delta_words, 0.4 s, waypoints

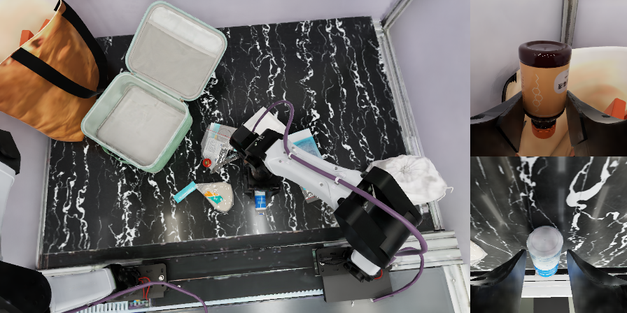R 70 750 63, 1 98 -18, 100 0 3, 48. L -557 433 306, -53 -13 84, 84 -1 54, 44. Camera 768, 0 97 23, 100 0 0

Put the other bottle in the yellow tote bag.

R right 0 open 1 L right 4 up 11 near 2 tipaway 3 cw 2 open 13
